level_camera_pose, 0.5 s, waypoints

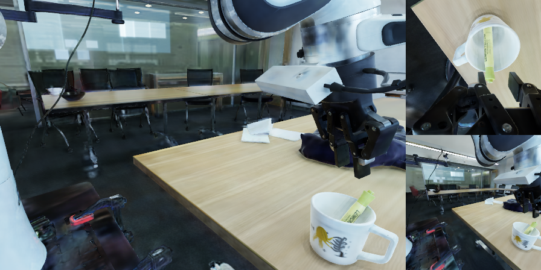R 234 152 344, 30 95 5, -18 0 98, 36. Camera 322, 0 29 96, 100 -1 0
R559538336530595505482500598036

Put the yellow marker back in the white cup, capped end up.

R557536337529595505483500599036
